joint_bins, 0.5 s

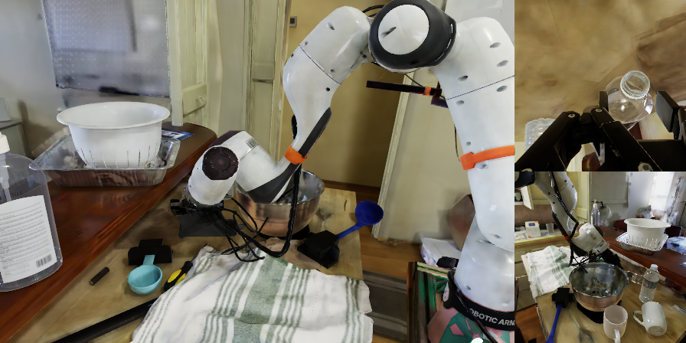R joints -17 30 17 -114 -95 147 130, 686 -60 46, 50 -46 -73, 76 64 12, 46. Camera 218 630 539, 34 -85 -39, -92 -39 5

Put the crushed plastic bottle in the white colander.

129 136 126 134 123 129 131 139
